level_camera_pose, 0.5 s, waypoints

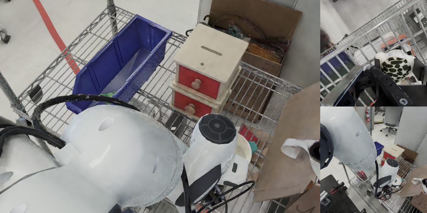R 101 895 303, -1 100 0, -45 -1 89, 53. Camera 907, 0 85 53, 100 0 0
R525724326499600500455499589053

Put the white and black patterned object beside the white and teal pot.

R525724326499600500456500590012
